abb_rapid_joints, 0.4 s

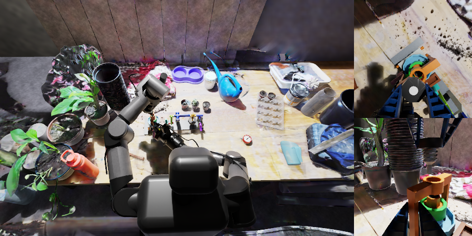R joints -49 -27 69 -90 62 28 19, 477 156 123, 69 73 0, 73 -69 0, 14. L joints -104 38 -67 -53 81 102 -2, 517 162 217, 15 23 -96, 82 -58 -2, 32. Camera -89 27 1154, 51 -2 -86, -3 -100 1
T_ROB_R: MoveAbsJ [-48.9,-27.2,68.5,-90.1,61.7,27.5,18.9], vmax, fine, tool0;
T_ROB_R: g_MoveTo 13.7;
T_ROB_L: MoveAbsJ [-104.0,38.2,-66.8,-53.3,80.6,102.1,-2.1], vmax, fine, tool0;
T_ROB_L: g_MoveTo 31.6;

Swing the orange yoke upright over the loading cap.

T_ROB_R: MoveAbsJ [-48.9,-27.2,68.4,-90.2,61.7,27.5,18.9], vmax, fine, tool0;
T_ROB_R: g_MoveTo 0.0;
T_ROB_L: MoveAbsJ [-106.1,35.4,-71.8,-52.4,80.0,100.9,-9.7], vmax, fine, tool0;
T_ROB_L: g_MoveTo 0.0;
